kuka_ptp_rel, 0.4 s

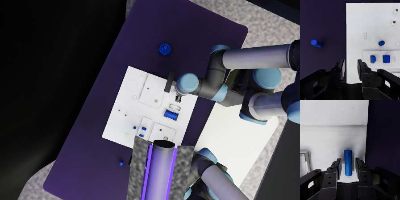R joints -171 -89 145 -146 -90 2, 302 -67 35, 0 0 -100, 12 -99 0, 26. L joints -205 -111 152 -150 -80 -28, 359 277 118, 36 2 -93, 7 -100 1, 24. Camera 373 134 1343, 3 -7 -100, -91 -42 0

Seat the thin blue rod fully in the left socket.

R: PTP_REL {A1 0.06, A2 0.18, A3 0.10, A4 -0.28, A5 0.00, A6 0.06}
L: GRIP(24.5)
